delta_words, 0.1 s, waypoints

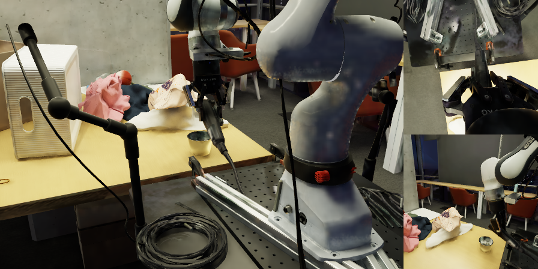R 24 373 1047, 9 95 -31, -96 0 -27, 49. Camera 515, 0 38 93, 100 0 0

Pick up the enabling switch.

R right 15 down 7 near 23 tipnear 3 tipright 1 close 39
